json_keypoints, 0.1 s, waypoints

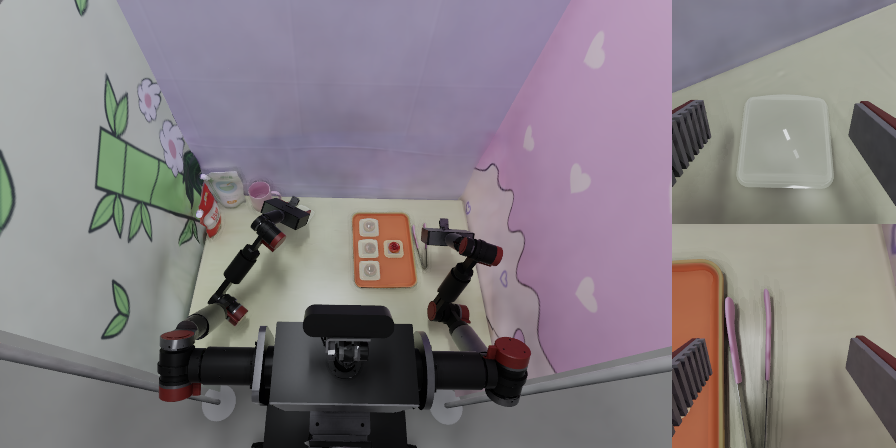R 470 -327 117, 57 -2 -82, -4 -100 0, 70. L 589 154 61, 62 -33 -71, -46 -89 0, 70. Camera -119 31 1220, 49 -1 -87, 1 -100 2
{"right": {"points": [401.5, -324.7, 214.8, 471.9, -282.2, 116.5, 468.7, -372.1, 116.5]}, "left": {"points": [514.6, 193.6, 146.3, 568.6, 114.7, 61.0, 610.2, 194.2, 61.0]}}

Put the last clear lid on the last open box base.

{"right": {"points": [402.2, -320.9, 214.0, 471.6, -277.8, 115.2, 469.6, -367.8, 115.6]}, "left": {"points": [515.2, 193.0, 143.1, 568.4, 114.7, 56.7, 610.4, 194.3, 57.3]}}
